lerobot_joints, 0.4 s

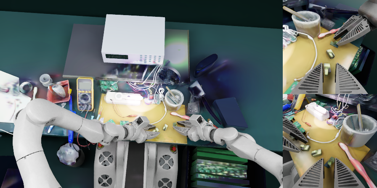R joints 30 -79 -162 -110 68 -2 16, 448 -213 34, 36 57 -74, 75 -64 -13, 28. L joints -15 29 147 -119 -102 -11 16, 415 -96 37, 27 -64 -72, -81 -55 18, 34. Camera 58 -17 1316, 40 0 -92, 5 -100 2
{"right_j1.pos": 30.2, "right_j2.pos": -79.3, "right_j3.pos": -161.6, "right_j4.pos": -110.4, "right_j5.pos": 68.1, "right_j6.pos": -2.3, "right_j7.pos": 15.9, "right_grip.pos": 23, "left_j1.pos": -14.9, "left_j2.pos": 29.2, "left_j3.pos": 147.4, "left_j4.pos": -118.6, "left_j5.pos": -102.3, "left_j6.pos": -11.4, "left_j7.pos": 16.1, "left_grip.pos": 29}

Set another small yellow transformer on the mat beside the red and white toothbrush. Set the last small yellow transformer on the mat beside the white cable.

{"right_j1.pos": 47.7, "right_j2.pos": -78.4, "right_j3.pos": -157.6, "right_j4.pos": -118.7, "right_j5.pos": 77.3, "right_j6.pos": -30.0, "right_j7.pos": 16.5, "right_grip.pos": 24, "left_j1.pos": -26.2, "left_j2.pos": 37.5, "left_j3.pos": 145.9, "left_j4.pos": -130.2, "left_j5.pos": -105.3, "left_j6.pos": -4.4, "left_j7.pos": 17.3, "left_grip.pos": 29}
